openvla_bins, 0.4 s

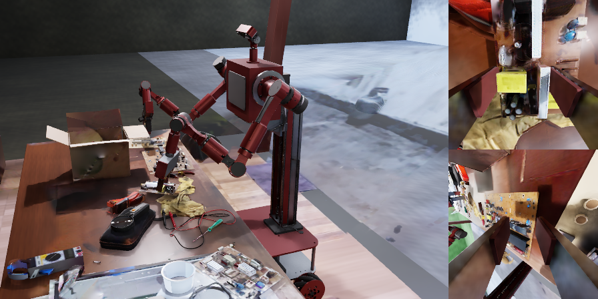R -423 -105 2453, 13 93 -34, -28 36 89, 32. L -268 155 1880, -26 89 38, 22 -32 92, 56. Base. Head 0 47. Camera 851, 0 -94 -34

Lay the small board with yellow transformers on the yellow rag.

128 128 128 128 128 128 85 163 124 134 128 92 116 40 128 128 128 128 128
